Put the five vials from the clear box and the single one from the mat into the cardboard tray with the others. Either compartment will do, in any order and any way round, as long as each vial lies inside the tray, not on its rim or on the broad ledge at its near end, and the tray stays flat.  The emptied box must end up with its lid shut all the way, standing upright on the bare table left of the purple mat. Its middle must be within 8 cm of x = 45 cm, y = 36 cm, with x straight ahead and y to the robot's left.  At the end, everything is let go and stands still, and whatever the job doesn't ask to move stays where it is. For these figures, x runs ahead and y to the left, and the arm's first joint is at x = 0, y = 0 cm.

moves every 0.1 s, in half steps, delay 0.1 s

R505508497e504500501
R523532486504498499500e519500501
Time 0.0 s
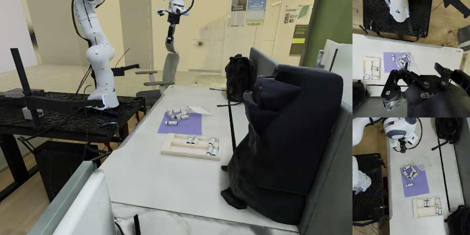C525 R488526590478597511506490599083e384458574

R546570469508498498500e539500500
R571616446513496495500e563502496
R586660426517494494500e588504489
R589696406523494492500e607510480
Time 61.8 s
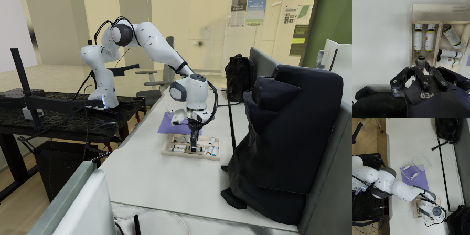C525 R524637458499600502517499599022e447511524

R503506497
R503506495
R501506496
R501504496
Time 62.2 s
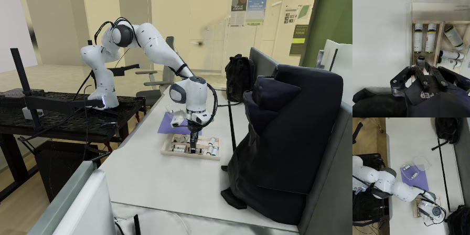C525 R524639459499600502517498599022e447513524

R501500496
R503494495
R503490497
R503490497
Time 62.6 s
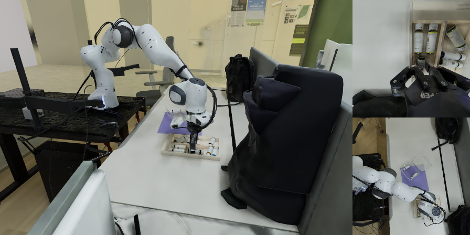C525 R523641459499600502517499599022e448513524

R503490497
R503490497
R503490497
R501490498
R500492500
R498492501
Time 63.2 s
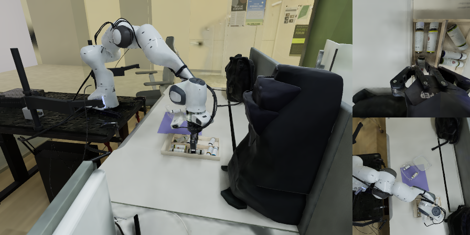C525 R524640458499600501517499599022e447513524

R498494501
R496494501
R497496503
R495498503
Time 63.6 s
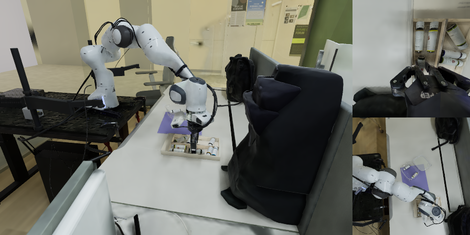C525 R524640458500600501517499599022e447513524

R495500503
R495500503
R495500503
R495500503
R495500503
R497500503
hold
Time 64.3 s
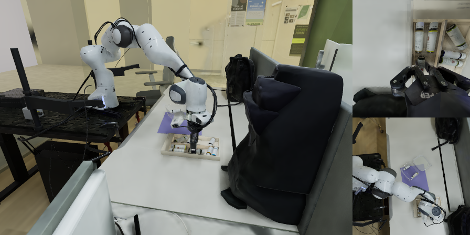C525 R524640458499600501517499599022e447513524

hold
hold
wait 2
R498500499500500500514
R498500499500500500509
